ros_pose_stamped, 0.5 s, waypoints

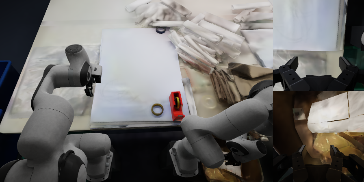R -71 -564 -75, -11 19 -98, -49 -87 -11, 51. L 334 278 301, 0 2 -100, -100 2 0, 85. Camera -148 31 1096, 49 -2 -87, -5 -100 -1
right_pose: {position: {x: -0.0713, y: -0.5643, z: -0.0749}, orientation: {x: -0.963, y: 0.246, z: 0.078, w: 0.078}}
right_gripper: {position: 0.0506}
left_pose: {position: {x: 0.3337, y: 0.2783, z: 0.3006}, orientation: {x: -0.700, y: 0.714, z: 0.007, w: 0.005}}
left_gripper: {position: 0.0849}

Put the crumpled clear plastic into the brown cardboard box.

right_pose: {position: {x: -0.0546, y: -0.5655, z: -0.0090}, orientation: {x: -0.960, y: 0.259, z: 0.059, w: 0.084}}
right_gripper: {position: 0.0505}
